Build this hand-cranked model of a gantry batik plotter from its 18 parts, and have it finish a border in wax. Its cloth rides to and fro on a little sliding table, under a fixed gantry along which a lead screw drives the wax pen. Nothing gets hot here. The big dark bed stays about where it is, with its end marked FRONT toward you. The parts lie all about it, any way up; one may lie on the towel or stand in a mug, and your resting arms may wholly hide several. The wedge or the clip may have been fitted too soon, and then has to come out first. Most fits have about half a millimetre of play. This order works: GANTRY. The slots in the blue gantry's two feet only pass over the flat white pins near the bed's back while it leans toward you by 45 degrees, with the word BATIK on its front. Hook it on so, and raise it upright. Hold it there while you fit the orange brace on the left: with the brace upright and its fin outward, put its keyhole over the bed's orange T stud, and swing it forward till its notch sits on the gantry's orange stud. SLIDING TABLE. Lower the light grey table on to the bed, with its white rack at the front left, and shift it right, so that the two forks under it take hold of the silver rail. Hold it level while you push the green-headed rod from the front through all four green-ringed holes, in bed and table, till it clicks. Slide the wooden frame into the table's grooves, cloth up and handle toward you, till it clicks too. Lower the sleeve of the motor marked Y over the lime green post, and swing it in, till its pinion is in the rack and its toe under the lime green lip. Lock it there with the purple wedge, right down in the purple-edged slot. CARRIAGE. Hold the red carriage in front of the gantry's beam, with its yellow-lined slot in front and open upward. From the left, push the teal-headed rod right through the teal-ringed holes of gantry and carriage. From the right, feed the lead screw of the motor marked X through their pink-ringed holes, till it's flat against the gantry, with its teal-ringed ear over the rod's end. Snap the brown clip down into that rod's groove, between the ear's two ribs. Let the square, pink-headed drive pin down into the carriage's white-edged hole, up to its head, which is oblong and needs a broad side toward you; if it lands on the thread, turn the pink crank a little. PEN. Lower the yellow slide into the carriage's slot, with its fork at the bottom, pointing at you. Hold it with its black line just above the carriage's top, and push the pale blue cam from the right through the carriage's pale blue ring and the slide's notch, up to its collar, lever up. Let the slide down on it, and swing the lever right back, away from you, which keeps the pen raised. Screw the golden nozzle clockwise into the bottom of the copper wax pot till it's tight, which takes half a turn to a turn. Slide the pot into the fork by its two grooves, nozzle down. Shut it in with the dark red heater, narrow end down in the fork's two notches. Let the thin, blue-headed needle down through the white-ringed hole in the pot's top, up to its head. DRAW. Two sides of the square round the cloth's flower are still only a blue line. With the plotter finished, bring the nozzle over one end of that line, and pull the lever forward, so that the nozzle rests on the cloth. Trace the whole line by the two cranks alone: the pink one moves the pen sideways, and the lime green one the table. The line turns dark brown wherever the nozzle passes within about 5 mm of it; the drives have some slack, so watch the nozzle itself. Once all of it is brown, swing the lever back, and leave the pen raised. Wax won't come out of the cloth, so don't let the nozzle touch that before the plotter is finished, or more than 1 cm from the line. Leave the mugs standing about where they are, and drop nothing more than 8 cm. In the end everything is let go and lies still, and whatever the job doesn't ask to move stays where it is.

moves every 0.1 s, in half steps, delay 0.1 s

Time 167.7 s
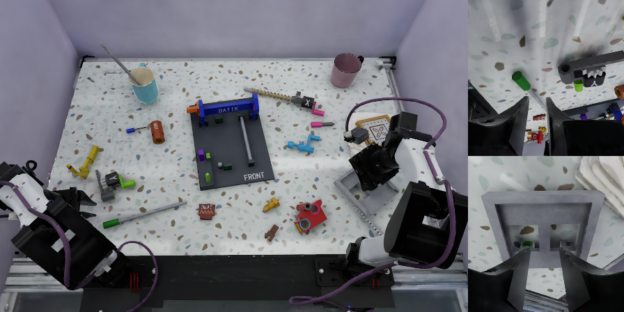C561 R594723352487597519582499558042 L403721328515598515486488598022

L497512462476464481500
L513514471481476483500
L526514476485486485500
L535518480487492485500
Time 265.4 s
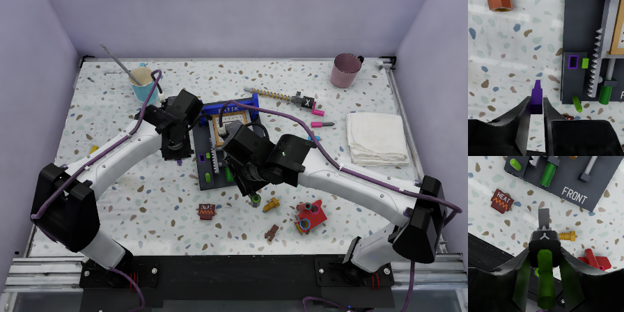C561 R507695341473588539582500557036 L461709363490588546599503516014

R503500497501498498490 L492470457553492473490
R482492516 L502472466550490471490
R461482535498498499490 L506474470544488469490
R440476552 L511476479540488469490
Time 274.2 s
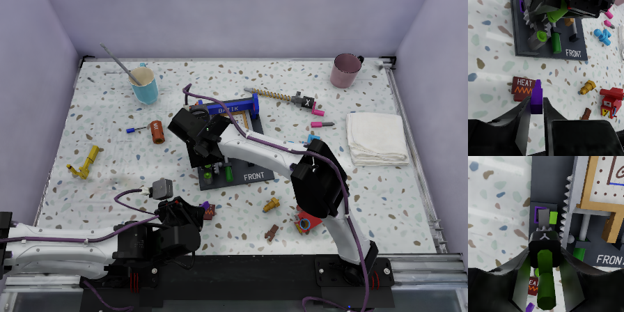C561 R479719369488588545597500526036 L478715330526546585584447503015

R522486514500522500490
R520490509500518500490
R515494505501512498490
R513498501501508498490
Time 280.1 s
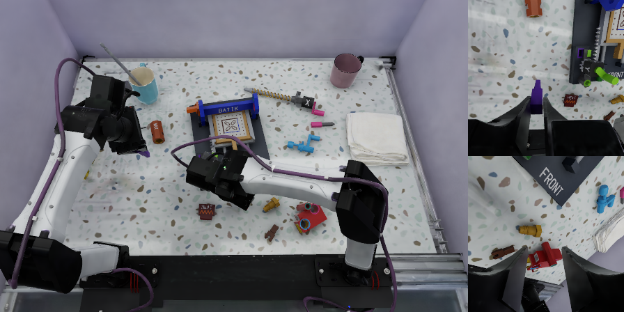C561 R515710340519587546538450578048 L445690365506590542598486516014

R503518449481468488500 L543520536484496511490
R504518451483468488500 L550528531485494509490
R507518449482468486500 L560532533485496509490
R497518453483474493500 L547526527488496508490
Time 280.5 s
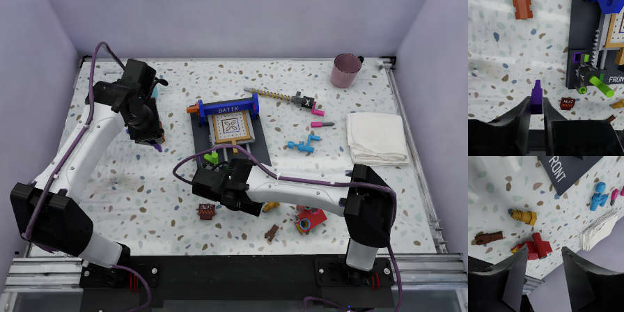C561 R520710338522586546523449583048 L453694370502593536599492515014

R496518455483474493500 L547530523489494506490
R500520454482474490500 L549532517491494507490
R506520450481472488500 L564536519489496506490
R500520454482476490500 L551532513491496505490
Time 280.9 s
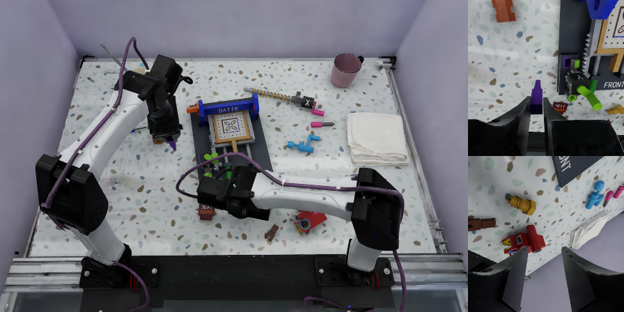C561 R524710335524585547509450586048 L462699374499595530599497514014

R501520457482476490500 L551534513492496503490
R503520458482476490500 L550532515495496502490
R508522456481474488500 L567534522
R504520456482478490500 L559532519497498501490
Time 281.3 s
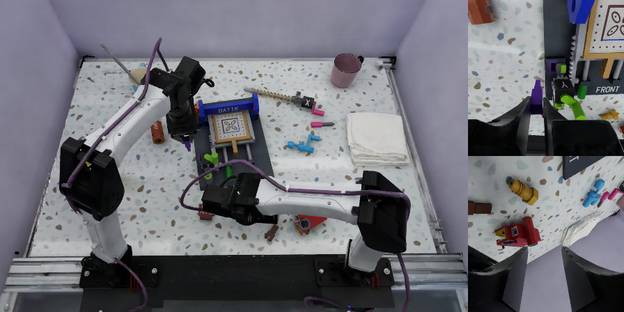C561 R528710333527583548494452587048 L473705377497597526599499513015

R508520456482474486500 L536552507497498503490
R516520454482468481500 L516564503497498503490
R515522456481472483500 L504558500
R521520457480468480500 L499548497
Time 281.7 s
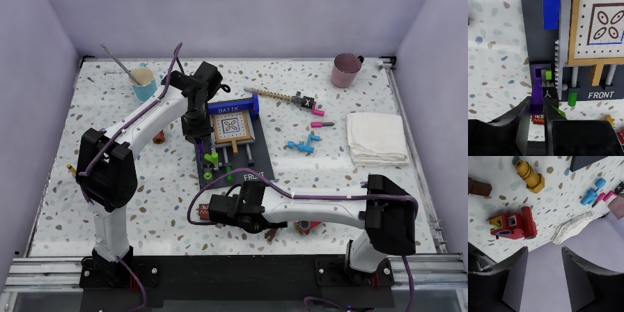C561 R533710331529582550480455587048 L477712377497597524599500512015

R524520460479466478500 L501530498
R515522461480472480500 L500514500
R512524462481470483500 L499512497
R507526464481468483500 L497512497
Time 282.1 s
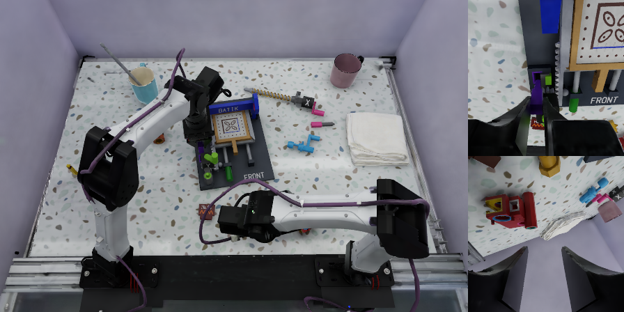C561 R539710329532579552461461584048 L477714378497597525599500512015

R511534470481474488500 L495512496
R504534476483484493500 L496512494
R497536481485494500500 L497508497
R493538482486498503500
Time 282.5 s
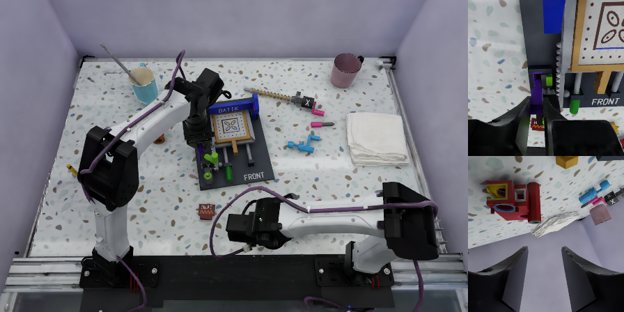C561 R543711329533578553451466580048 L477715377496597524599501513015

R493540482485500504500
R492540483487502505500
R494538484486504507500
R489536484486504507500
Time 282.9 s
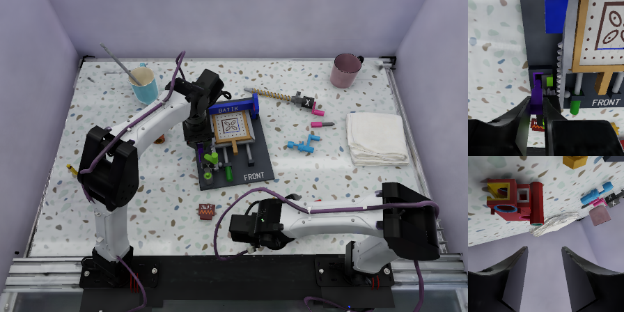C561 R545713329535577553450467580048 L477715377496597524599501514015

R485532480488504508500
R481528479487502510500
R480528476487502510500
R482528477485502509500
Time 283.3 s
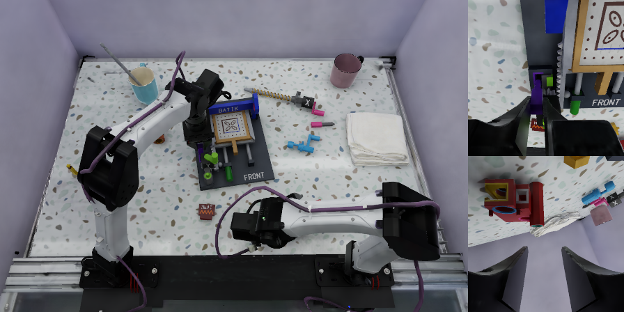C561 R545713330534577553450467580048 L477715377496597524599501514015

R482528477486502507500
R484528478486502507500
R488526477487504505500
R492522479488502502500
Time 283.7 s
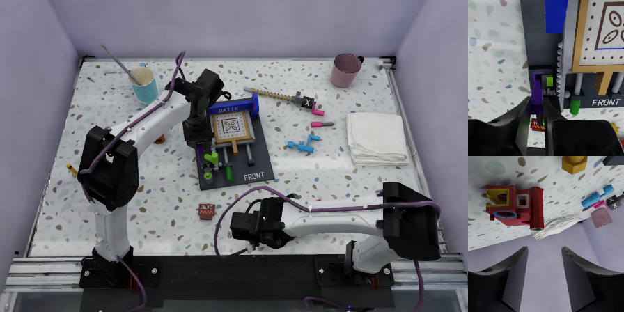C561 R543715329532580551452468581048 L477715377496597524599501514015

R496516483491502500500
R498508488
R502502496
hold
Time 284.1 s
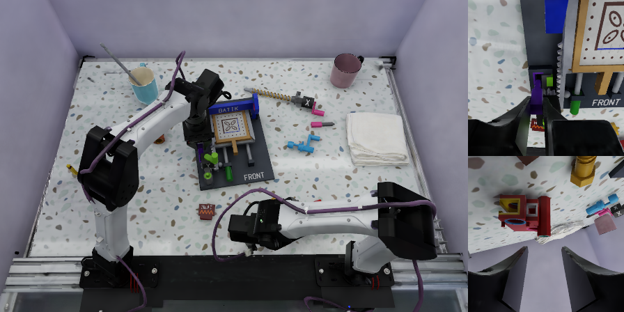C561 R543717327532582548452470583048 L477715377496597524599501514015

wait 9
L501500503503500499490
L501506503
L501512503
L501514503
L498520499499500502490
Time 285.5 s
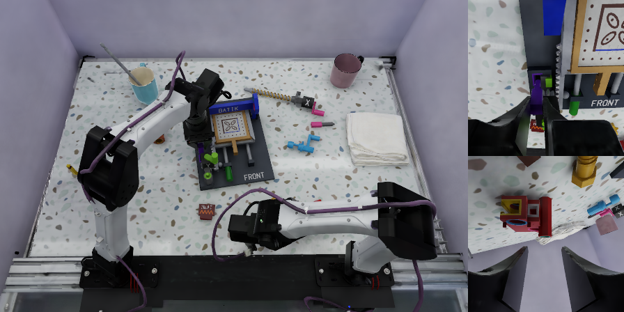C561 R543717327532582548453470583048 L477715378497597525599500514015

L496526494
L495528491
L495526491
L496520494
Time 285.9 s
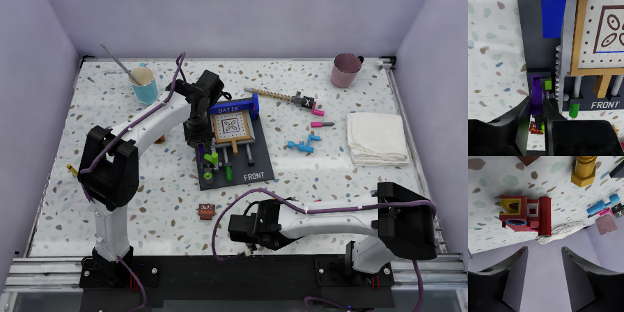C561 R543717327532582548453470583048 L477717378496597525599501514015

L497516497
L498514495
L498514495
L498512495
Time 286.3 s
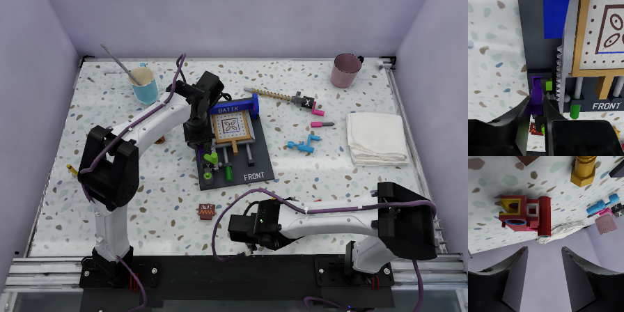C561 R543717327532582548453470583048 L477718378496597525599501514015

L497508497
L498504499
hold
hold
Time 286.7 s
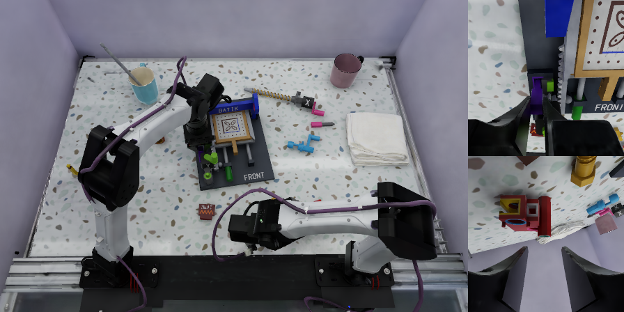C561 R543717327532582548452470583048 L477719377495597524599501513015

hold
L499506502498498499490
L498512504497498497490
L498516504
L496518505497496497490
L499516502498498495490
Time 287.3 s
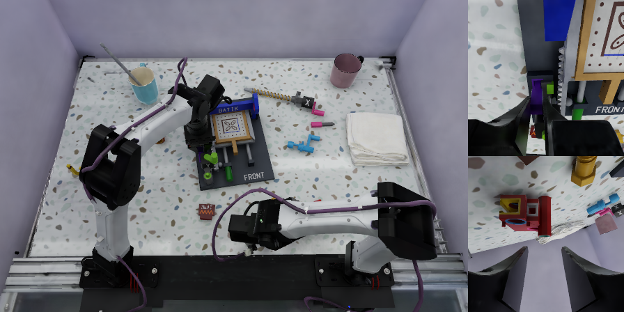C561 R543717327532581548452470583048 L477721377495597524599502513015

L499518502498498495490
L497518501497498497490
L498518499495498496490
L498512499495498496490
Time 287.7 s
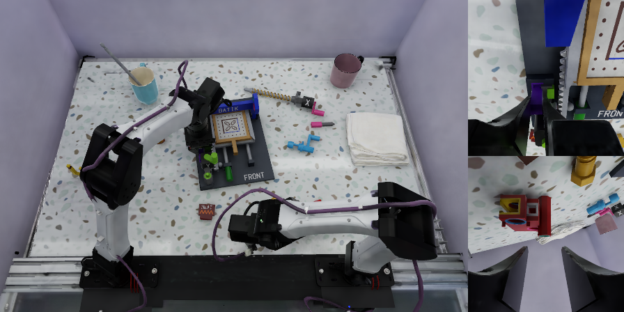C561 R543716327532582548452470583048 L477723377495597524599502514015

L499510497497498497490
L501510498498500499490
L501510498
L501510498
L498510499
L496510500
L498510499
L499508497
L501508498
L501508498
L501508498
L499508497
L499510497
L499508497
L501508498
L501508498498500499530
L501508498498500499530
L501508498498500499528
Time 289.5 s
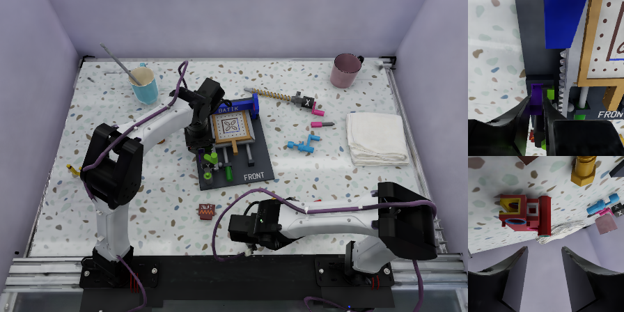C561 R543716327532582548452470583048 L477725377495597524599502514042

hold
L500494496
L500492496
L499492497
L496494489496500500500
L490494483492500503500
L491452496499502502500
L493412510508502501500
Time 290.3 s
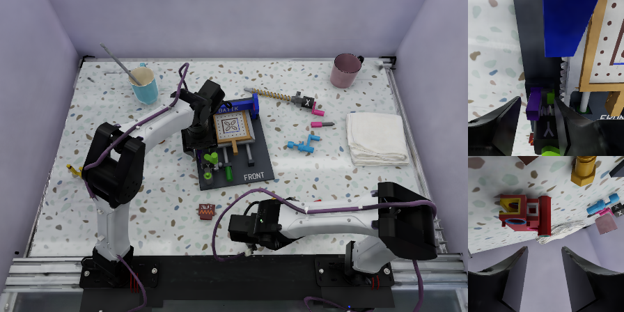C561 R543716327532582548452470583048 L476724377494597522599503514043

L488390532519498502500
L481384553530492500500
L455410563541484505500
L431436568546478509500
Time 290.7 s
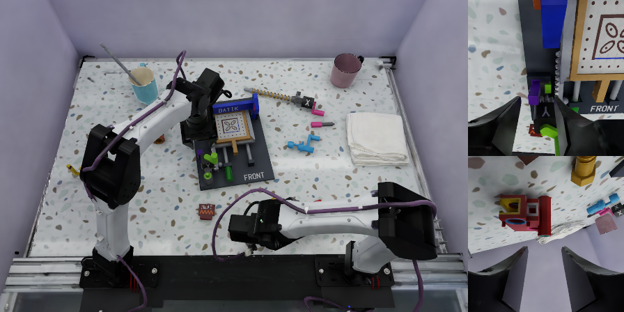C561 R543716327532582548452470583048 L476714382495596529599501516043

L420448574553474512500
L419450580557474514500
L424442589562476514500
L426432594564476513500
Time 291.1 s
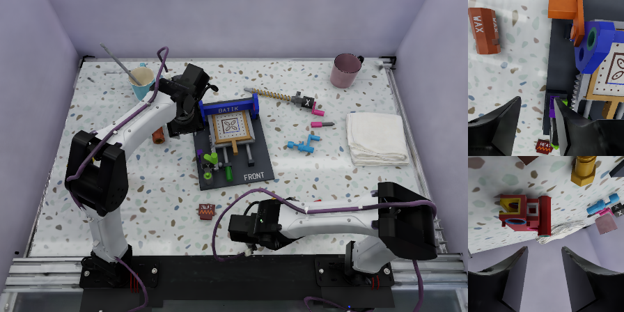C561 R543716327532582548452470583048 L464711389485588545596503527043

L425428596567474512500
L424424595567474512500
L422422593566474514500
L422420593568474514500
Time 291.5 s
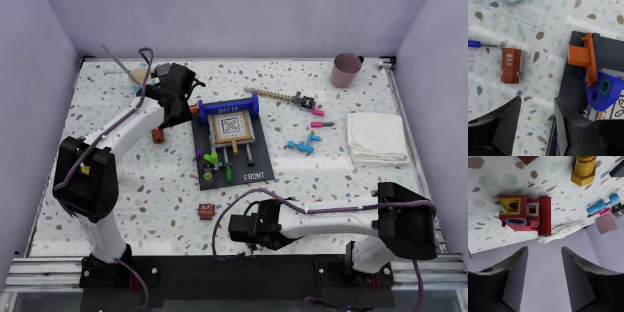C561 R543716327532582548452470583048 L454707399475575561592499538043

L421416590568474514500
L420414587568472514500
L420420587566472514500
L421428586563472515500
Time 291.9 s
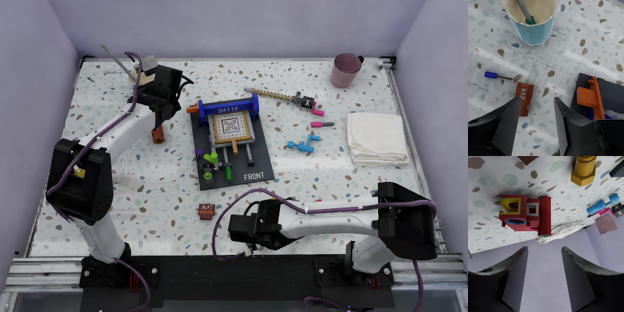C561 R543716327532582548452470583048 L443704409464558573588495547043

L422428579562472514500
L423428576561472516500
L427434573557474514500
L429440567555474513500
